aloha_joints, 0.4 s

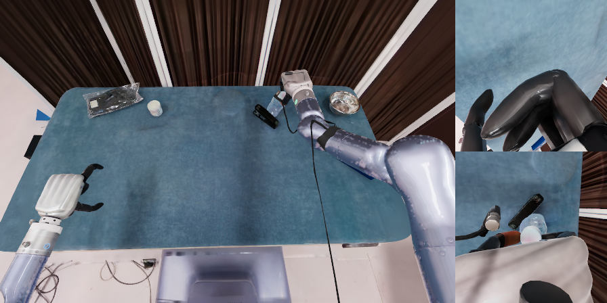R joints 75 -90 14 -44 -3 32 -55, 671 -221 172, 26 19 -95, 96 -4 26, 30, tips 2 94 118, -10 121 148, -15 76 83, -32 81 78, -49 78 72. L joints -17 -71 2 -96 79 85 15, 350 358 149, 40 -44 -80, 89 -2 46, 95, tips 10 70 139, 22 153 144, 24 81 83, 41 86 74, 58 82 68. Camera 146 -1 725, 48 -2 -88, -3 -100 1
[-0.291, -1.231, 0.034, -1.675, 1.378, 1.477, 0.264, 1.00, 0.010, 0.070, 0.139, 0.022, 0.153, 0.144, 0.024, 0.081, 0.083, 0.041, 0.086, 0.074, 0.058, 0.082, 0.068, 1.314, -1.564, 0.241, -0.762, -0.059, 0.557, -0.952, 0.32, 0.002, 0.094, 0.118, -0.010, 0.121, 0.148, -0.015, 0.076, 0.083, -0.032, 0.081, 0.078, -0.049, 0.078, 0.072]

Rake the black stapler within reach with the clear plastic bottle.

[-0.291, -1.231, 0.034, -1.675, 1.378, 1.477, 0.264, 1.00, 0.010, 0.070, 0.139, 0.022, 0.153, 0.144, 0.024, 0.081, 0.083, 0.041, 0.086, 0.074, 0.058, 0.082, 0.068, 1.368, -1.577, 0.241, -0.781, -0.012, 0.564, -0.998, 0.00, 0.002, 0.094, 0.118, -0.010, 0.121, 0.148, -0.015, 0.076, 0.083, -0.032, 0.081, 0.078, -0.049, 0.078, 0.072]
